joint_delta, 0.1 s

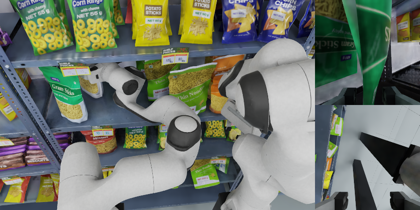R joints 135 23 -140 -166 33 119 85, 251 -283 66, -33 31 -89, -92 -31 23, 51. L joints 96 -93 -95 -119 -146 185 -83, 595 309 253, 78 63 1, -63 78 3, 30. Camera -290 96 865, 67 -7 -74, -10 -99 0

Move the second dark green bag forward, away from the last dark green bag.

R500500500500500500500503 L499501499500499497492490
